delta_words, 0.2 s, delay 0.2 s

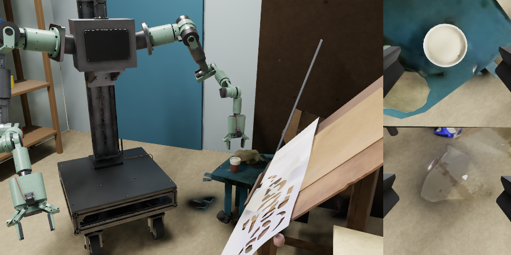R -471 662 856, 37 67 -64, -88 3 -48, 75. L 250 771 1766, 0 100 -1, -97 0 -26, 73. Base. Camera 920, 0 34 94, 100 0 0

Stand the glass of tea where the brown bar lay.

done
